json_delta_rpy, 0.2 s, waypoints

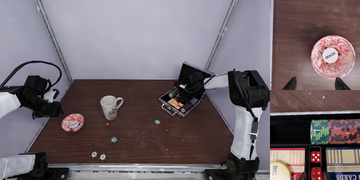R 477 -302 39, 41 38 -83, 66 -75 -1, 26. L 238 409 151, 41 1 -91, 4 -100 0, 57. Camera -178 6 652, 77 1 -63, 1 -100 0

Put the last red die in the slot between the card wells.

{"right": {"position": {"x": -16.5, "y": 23.7, "z": 40.9}, "rotation": {"roll": -2.5, "pitch": 0.3, "yaw": -5.1}}, "left": {"position": {"x": -0.2, "y": 0.0, "z": 0.1}, "rotation": {"roll": 0.0, "pitch": 0.1, "yaw": -0.1}, "grip": 0.59}}
